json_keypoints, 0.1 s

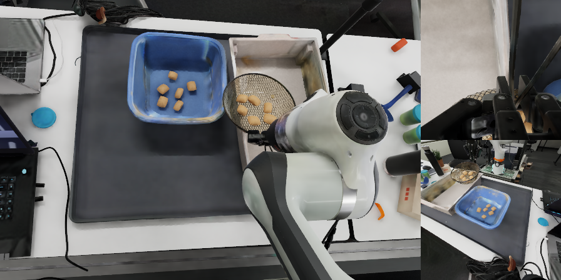R 448 -37 226, 12 0 -99, 4 100 0, 14. Camera 299 200 855, 23 -16 -96, -3 -99 16
{"arm": {"points": [432.6, -37.1, 345.2, 446.8, -54.3, 226.1, 448.3, -20.1, 226.2]}}

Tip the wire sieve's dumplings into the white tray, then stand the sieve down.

{"arm": {"points": [461.4, -70.5, 346.4, 474.2, -85.0, 227.5, 473.0, -65.1, 226.6]}}
